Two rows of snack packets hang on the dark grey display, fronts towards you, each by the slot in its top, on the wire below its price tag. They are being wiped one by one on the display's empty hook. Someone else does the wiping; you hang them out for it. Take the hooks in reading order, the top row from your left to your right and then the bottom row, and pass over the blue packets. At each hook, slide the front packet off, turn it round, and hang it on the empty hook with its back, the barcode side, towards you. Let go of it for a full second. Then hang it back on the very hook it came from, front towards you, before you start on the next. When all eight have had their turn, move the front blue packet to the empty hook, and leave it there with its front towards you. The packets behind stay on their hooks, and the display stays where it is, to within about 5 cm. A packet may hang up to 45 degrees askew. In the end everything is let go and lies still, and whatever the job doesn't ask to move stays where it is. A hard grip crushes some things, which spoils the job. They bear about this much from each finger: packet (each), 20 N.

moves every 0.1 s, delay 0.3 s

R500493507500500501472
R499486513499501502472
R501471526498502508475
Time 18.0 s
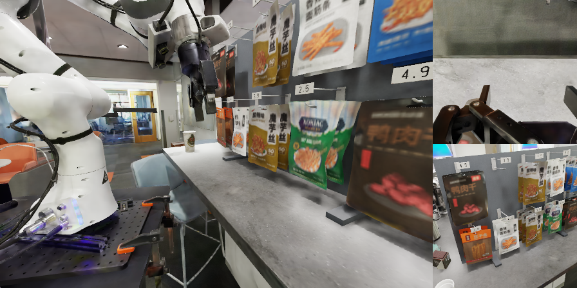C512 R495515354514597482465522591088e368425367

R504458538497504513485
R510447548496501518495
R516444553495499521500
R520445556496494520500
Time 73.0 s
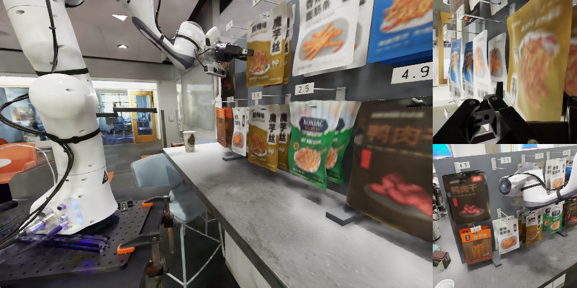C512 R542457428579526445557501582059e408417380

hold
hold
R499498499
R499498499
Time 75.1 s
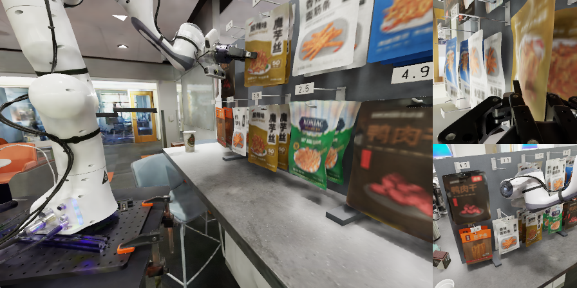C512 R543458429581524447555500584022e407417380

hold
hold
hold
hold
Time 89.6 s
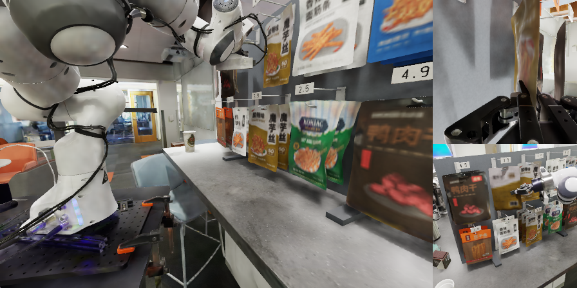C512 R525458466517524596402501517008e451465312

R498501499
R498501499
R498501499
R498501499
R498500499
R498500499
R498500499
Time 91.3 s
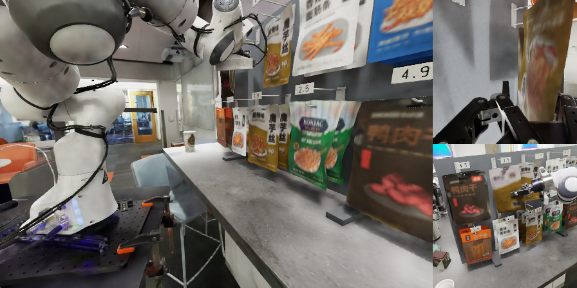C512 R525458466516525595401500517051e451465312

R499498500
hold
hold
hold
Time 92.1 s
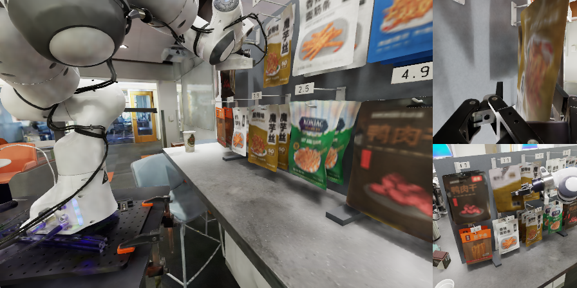C512 R524458466516524596401499517060e451466312

hold
hold
hold
hold
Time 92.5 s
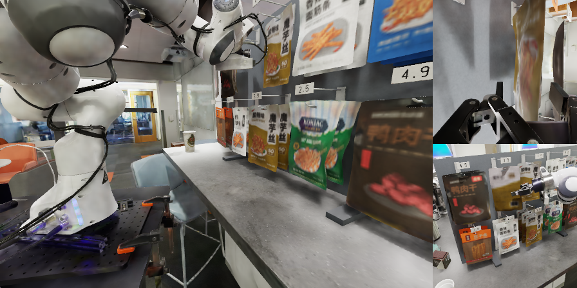C512 R524458466516524596401500517060e451466312

hold
hold
hold
hold
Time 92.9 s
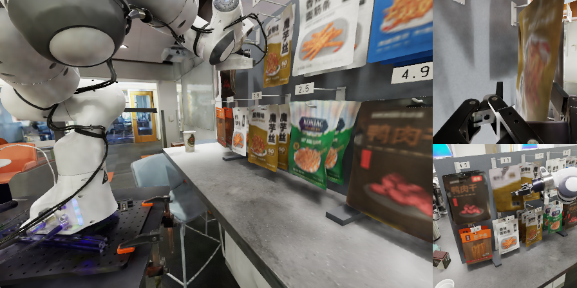C512 R524458466516524596401500517060e451466312

R500500501500500500460
R500500501500500500460
R500500501500500500464
R500500501500500500474
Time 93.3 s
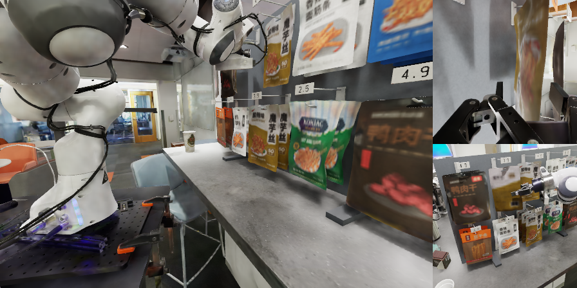C512 R524458466516524596401500517058e451466312

R500500501500500500483
R500500501500500500493
hold
hold
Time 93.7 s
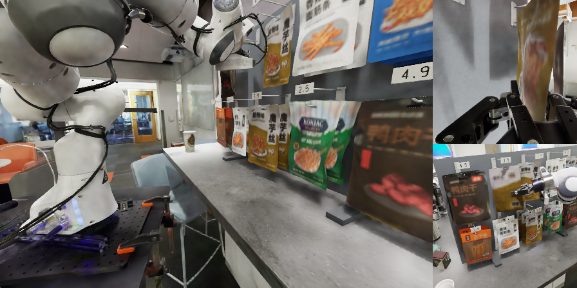C512 R524458466516524596401500517020e451466312

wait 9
R501500500500500500494
R501500500500500500494
hold
hold
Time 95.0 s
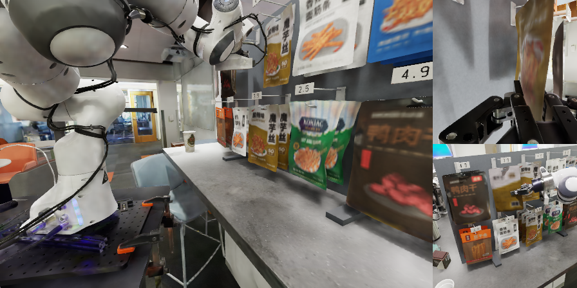C512 R524458466516524596401500517019e451466312

hold
hold
hold
hold
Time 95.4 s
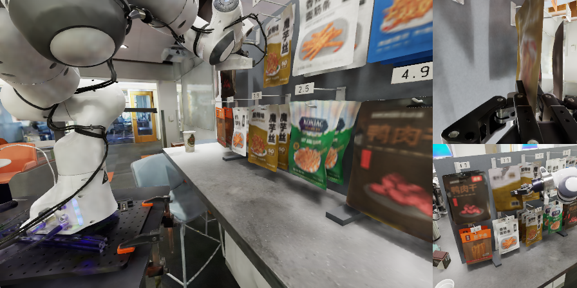C512 R524458466516524596401500517014e451466312

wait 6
R500501500500500500493
R500501500500500500493
R500501500500500500495
hold
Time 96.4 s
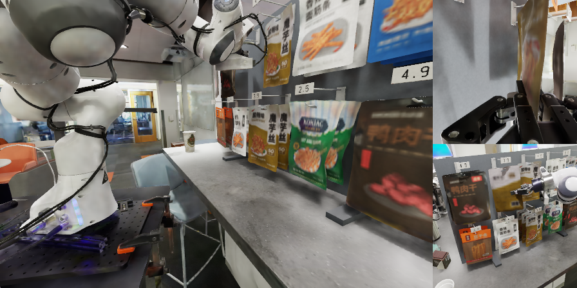C512 R524458466516524596401500517013e451466312

hold
hold
hold
hold
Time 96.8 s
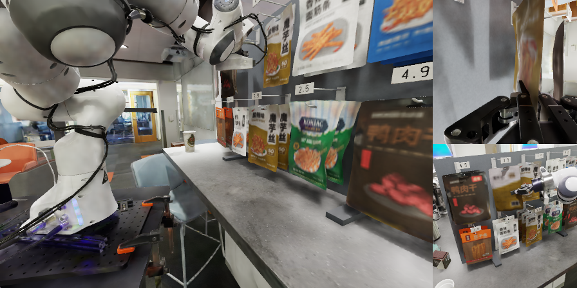C512 R524458466516524596401500517008e451466312

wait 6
R498498498
R496496497
R490494495
R485493492
R477492489
R470493485
R465494482
R463495480
R462495480499502502500
R463495481498503502500
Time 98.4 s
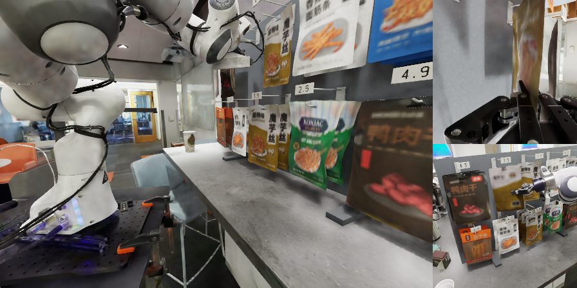C512 R520457465516524596401501516008e448465310

R469494484493508504500
R476495487488512505500
R483498491484517506500
R489504494479520507500
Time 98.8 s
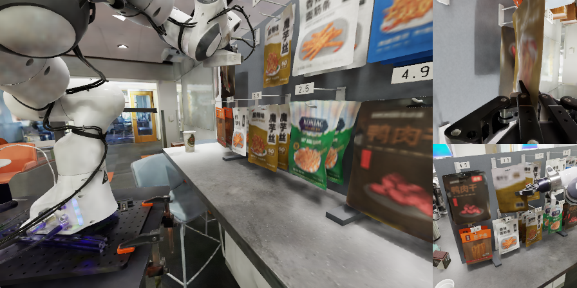C512 R512456461517525595401501517008e440463306

R494509496478523508500
R498512496478525508500
R501513496479526509500
R503513494481527510500
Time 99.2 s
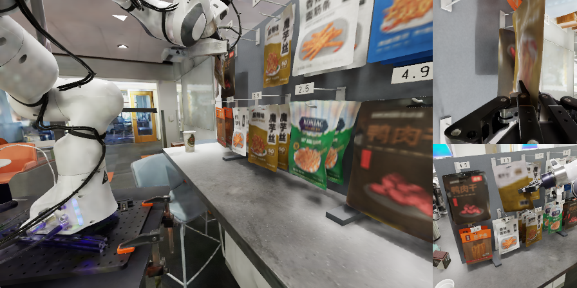C512 R505451458528537588405499531008e424451308

R504511493484528510500
R505509491486529509500
R505508489488530509500
R505507488490530508500
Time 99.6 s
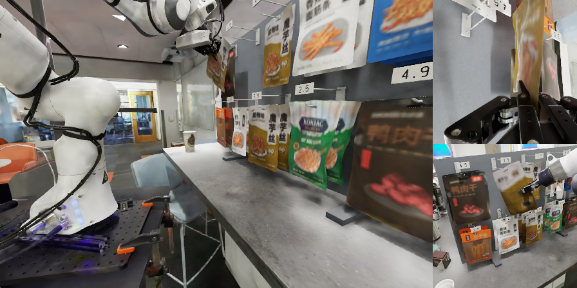C512 R503452457541552575412499548008e408437317

R505506486492531507500
R505505484493531505500
R506505481495532504500
R507505480496532502500
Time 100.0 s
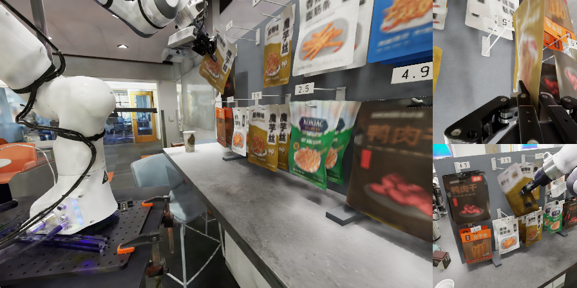C512 R502454456554564555430498571008e394429329

R508505478498532500500
R508505476498532499500
R509504474499532497500
R510503473499533495500
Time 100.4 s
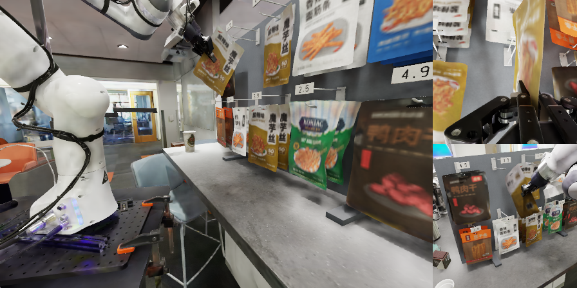C512 R501456452564567537451498587008e384427338

R512502472500532493500
R513502471500532492500
R515501470500531490500
R516500469499531489500
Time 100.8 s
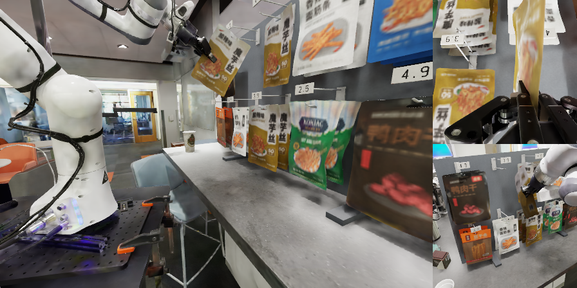C512 R502457448573565521473499596008e377426345

R518499468498530487500
R520498467498529486500
R523496466497528484500
R525495466496528484500
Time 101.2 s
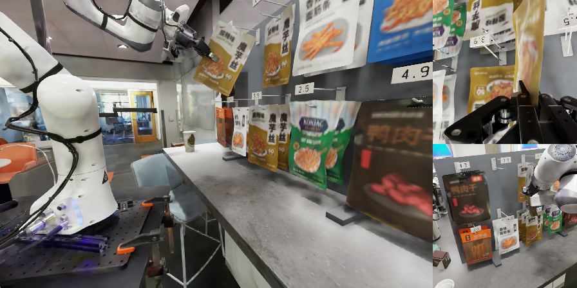C512 R505458440581558498503499600008e371426355

R528494466495527483500
R530492467494527482500
R535491469494526482500
R538490472493524483500
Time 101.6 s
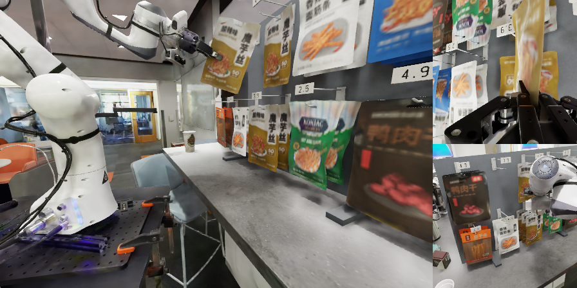C512 R510458433585548479523500597008e368426363

R531491480495518487500
R531492489497514490500
R528491495498511492500
R526491497498510493500
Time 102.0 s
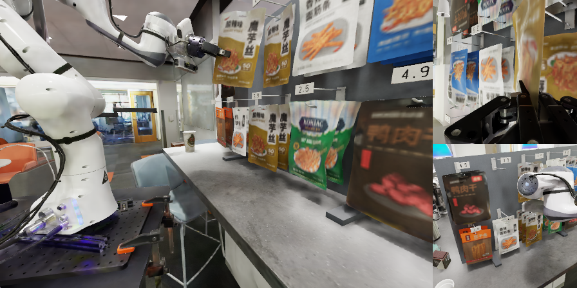C512 R519457424584531456546502589008e372423375

R521492498498508495500
R519493499499506496500
R517493500499505496500
R515493500499505496500
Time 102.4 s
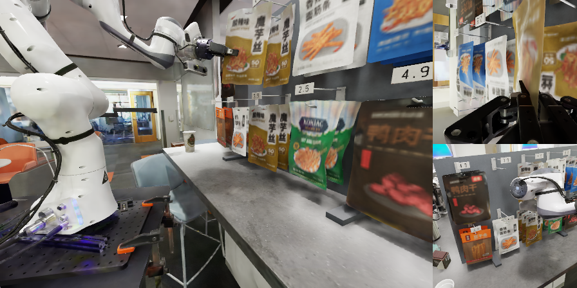C512 R524457423582528450551501586008e379421380

R514494499499504496500
R514494499499504496500
R514494499499504496500
R512494498499504496500
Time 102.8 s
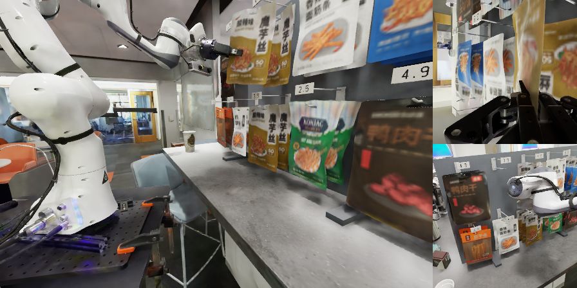C512 R529457425581528449553501585008e384420382

R510494498499504496500
R507494496499504496500
R505494495499504496500
R504494495499504496500
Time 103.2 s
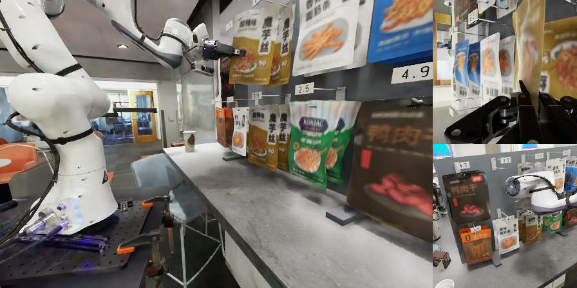C512 R531457426581528449553502585008e387419383

R503494494499504496500
R503495496500503496500
R502497497
R501499499
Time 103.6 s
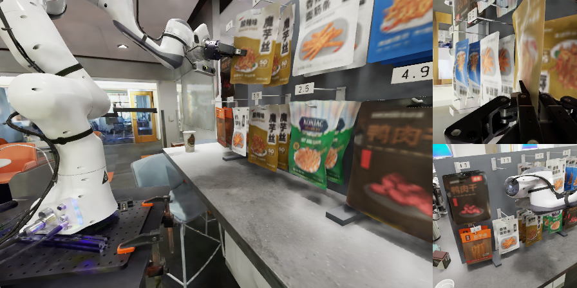C512 R532456426581526448554501584008e388419383

R500500499
hold
hold
hold
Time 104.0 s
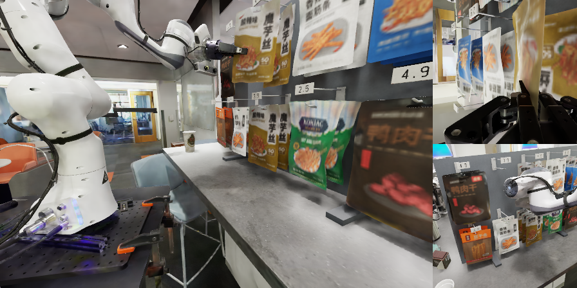C512 R532455425581524446556500583008e389419384

R503500502
R507500503
R510500505
R512501505
R514501506
R514502506
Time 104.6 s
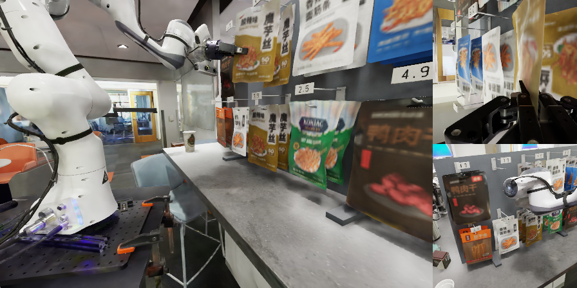C512 R533455425581524446556500583008e390419384

R510502505
R509503505
R508503505
R508503505
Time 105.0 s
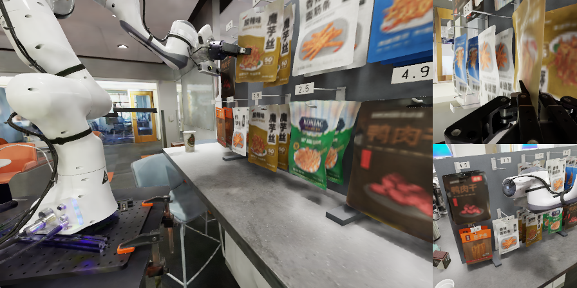C512 R536455426581524446556500583008e393419385

R508504505
R508506504
R506505504
R504504503
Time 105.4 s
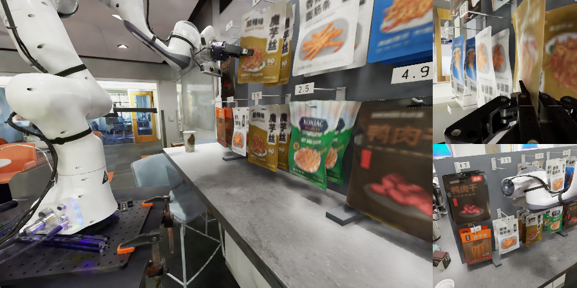C512 R539456427581524446556499583008e397418385

R502502502
hold
hold
hold
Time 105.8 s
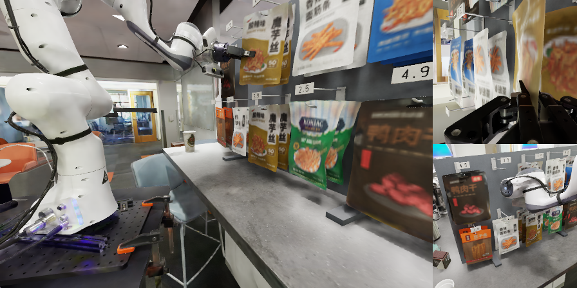C512 R540457428581524446556499583008e399418385

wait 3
R500500500500500501526
R500500500500500501526
R500500500500500501524
R500501500499500501515
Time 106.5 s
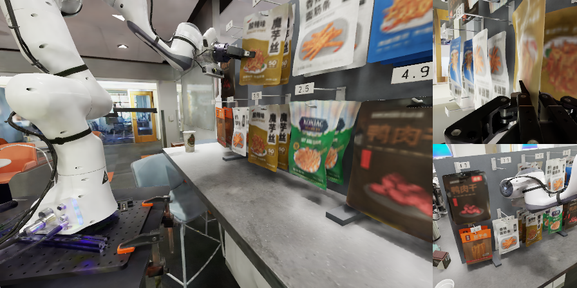C512 R540457428581524446556499583009e399418385

R500502500499500501506
hold
hold
hold
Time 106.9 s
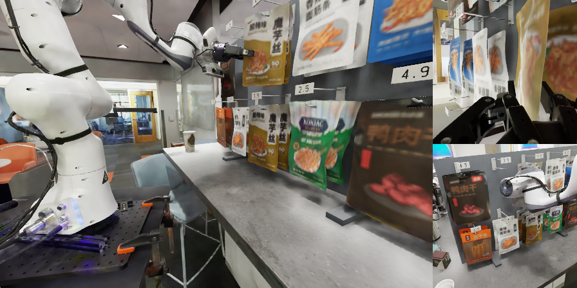C512 R540457428581524446556499583034e399418385

hold
hold
hold
hold
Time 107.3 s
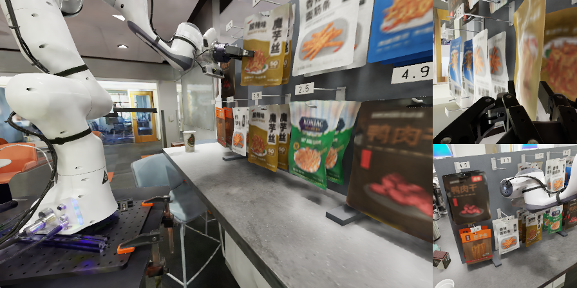C512 R541457428580524446556500583034e400418386

R499492500502500502500
R498484500503500503500
R497470501505500507500
R495458500507500510500
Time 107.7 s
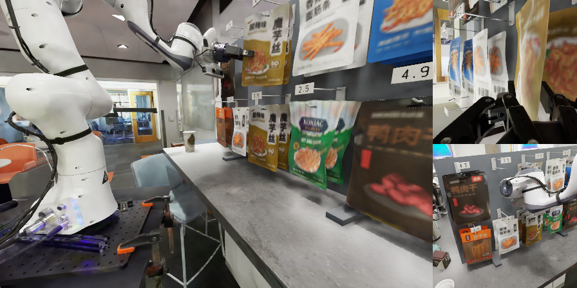C512 R541457428581524446556501583034e400418385

R493448501509500511500
R492443502509499512500
R492448504509499511500
R493454506508499511500
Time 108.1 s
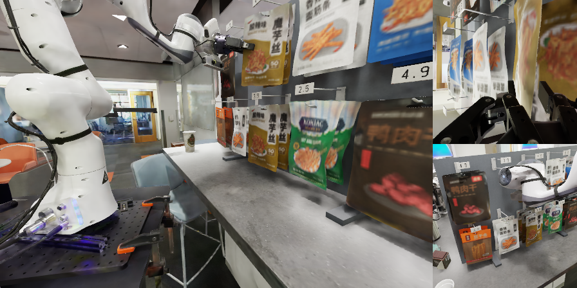C512 R541449429578531447556501583034e399418385

R497467508507498509500
R501477511506498508500
R506488514505497507500
R510495517504496506500
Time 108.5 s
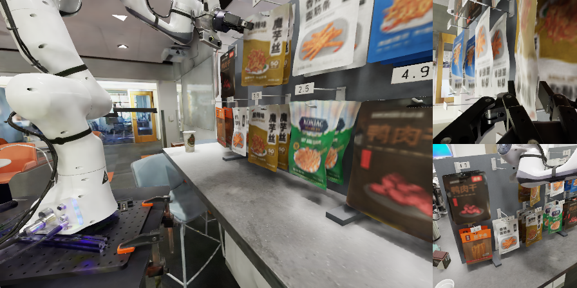C512 R539431429575543450556501583034e400418384

R509498518504496504500
R507498518503496503500
R498492515502497502500
R490485511502498502500
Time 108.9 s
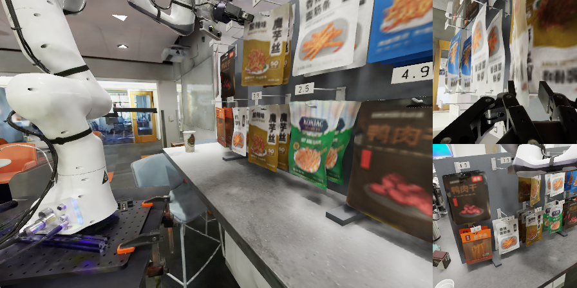C512 R541427432574548453553501585034e403418384

R483478509
R478475508
R472476507
R467477506
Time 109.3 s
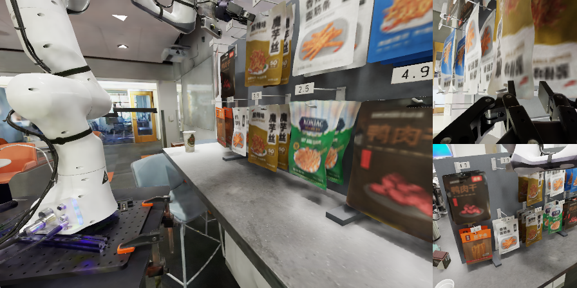C512 R541423434575549454552501586034e405418384

R458487502502499502500
R451496498502499502500
R459501495
R464506479501499501500
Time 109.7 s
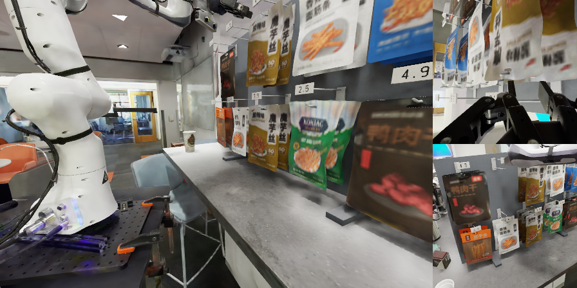C512 R534417436574550455551500586034e402418384

R469509465501499502500
R476509464
R489495455503498502500
R500482448504497503500
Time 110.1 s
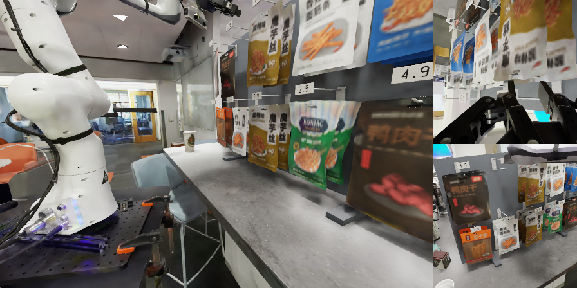C512 R525416436573552456551501586034e395418383

R507477446505495504500
R510478449505493503500
R510481456505491503500
R505488472504492501500
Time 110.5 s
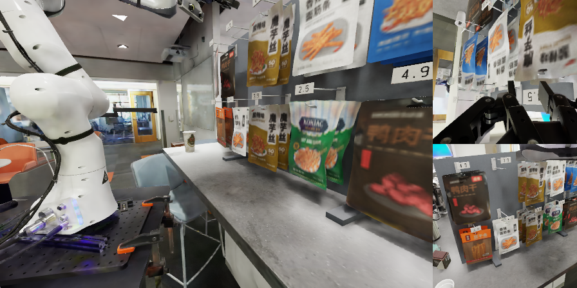C512 R522414422571555457551503586034e388419380

R503488474504492501500
R502488475504492501500
R501487473504492502500
R501487474504493501500
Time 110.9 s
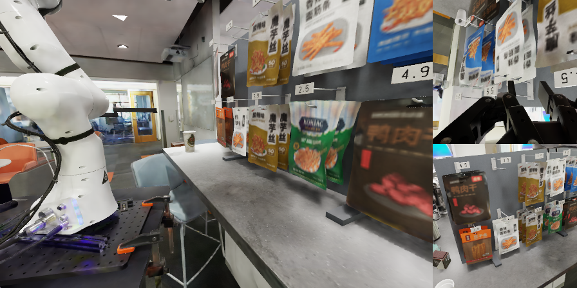C512 R526407408571559461546503589034e386419376

R500490483504494500500
R502492488504495500500
R504494492504495500500
R506494492504496500500
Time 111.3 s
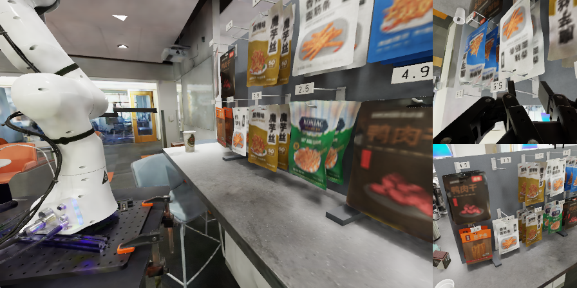C512 R528404399572561465541503591034e385419374

R506494493504496500500
R507494495504496500500
R508495496504496500500
R509495497504496500500
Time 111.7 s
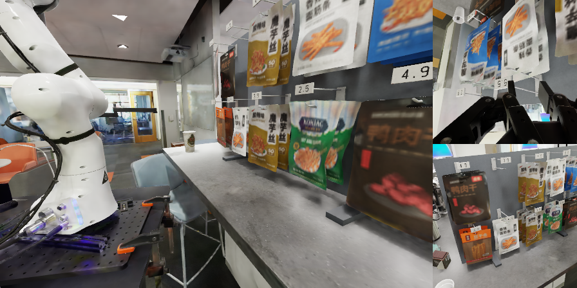C512 R528402395571562467539503592034e385419373

R509495497504497499500
R507495499504497499500
R506496501504497499500
R504497503504497499500
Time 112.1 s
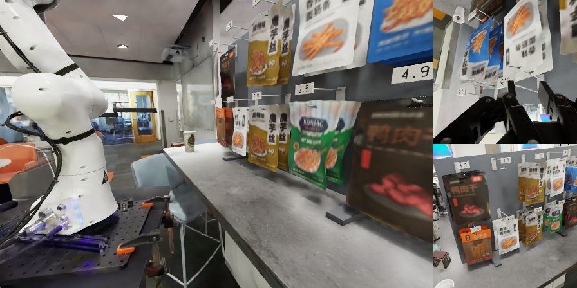C512 R530401392571563468538503592034e385419373

R504497503504497499500
R503497503504498499500
R503497503504498499500
R503498503503498499500
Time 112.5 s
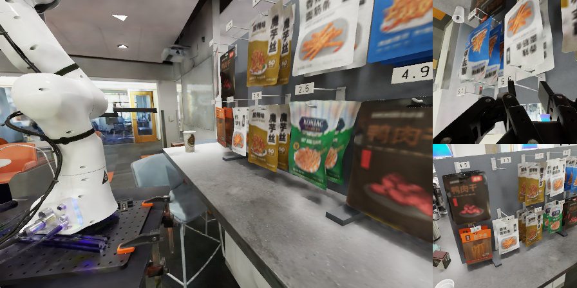C512 R530401392571563469538503593034e386419372

R502499502
hold
hold
hold
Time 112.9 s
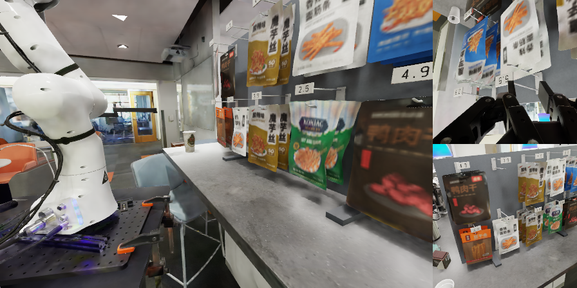C512 R531400392572563472536500593034e386419372

hold
R507505500500500500526
R514509500500500500526
R526516500500500500523
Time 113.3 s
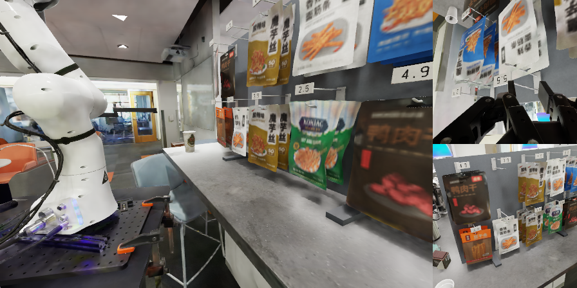C512 R531400393572563473536500593034e386419371

R535523499499501500513
R535523499
R537524497
R538524495499503498500
